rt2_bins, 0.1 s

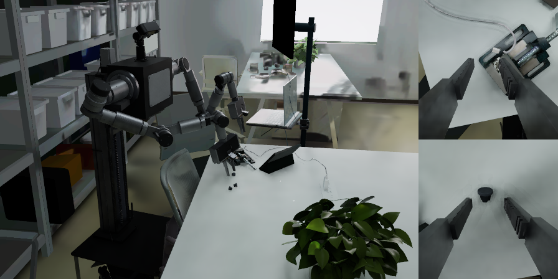R 409 102 26, 18 20 -96, -39 -89 -25, 39. L 387 393 139, 28 -2 -96, 0 -100 2, 30. Camera 940 -1679 870, -32 88 -34, 94 34 0

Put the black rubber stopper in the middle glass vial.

0 128 128 127 128 128 128 171 128 128 128 128 128 128 171
